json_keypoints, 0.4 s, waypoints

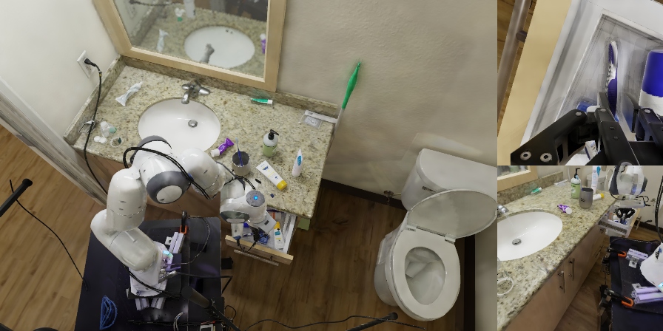R 450 101 -90, 0 -10 -100, -3 99 -10, 21. Camera 406 -275 1332, 2 45 -89, 100 -4 0
{"arm": {"points": [449.2, 112.9, 29.0, 450.2, 81.1, -88.5, 448.9, 121.8, -92.4]}}

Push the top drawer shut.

{"arm": {"points": [448.9, 111.1, 59.1, 449.4, 77.8, -58.5, 448.1, 124.5, -62.4]}}
